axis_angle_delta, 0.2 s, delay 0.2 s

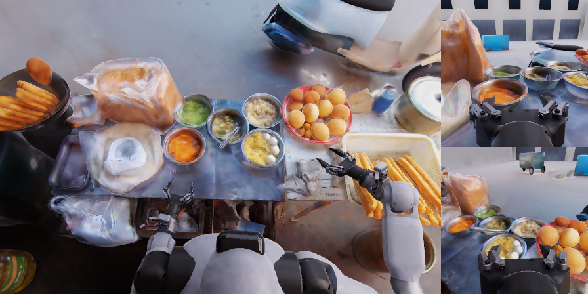R 450 -375 321, 70 55 -45, 61 -79 -2, 77. L 369 217 162, 96 -16 -24, -16 -99 0, 90. Camera 13 34 1264, 43 1 -90, 3 -100 0

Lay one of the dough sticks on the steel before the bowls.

right position: 2.3 -5.7 1.3; rotation: -0.23 0.68 0.69 16.0; gripper: 6.7
left position: -3.6 1.2 1.0; rotation: 0.68 -0.18 -0.71 0.1
